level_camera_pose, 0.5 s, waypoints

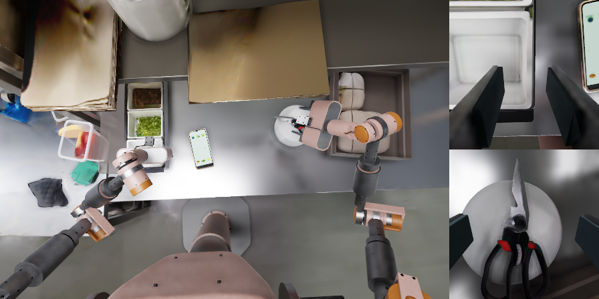R 262 867 228, -26 90 35, 26 -28 92, 78. L -241 890 118, 0 98 19, 100 -1 4, 32. Camera 1030, 0 99 14, 100 0 0
R566717307474590535526472592078 L440722279500598519600499504032

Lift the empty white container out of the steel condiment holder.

L440732281500599513600499504024
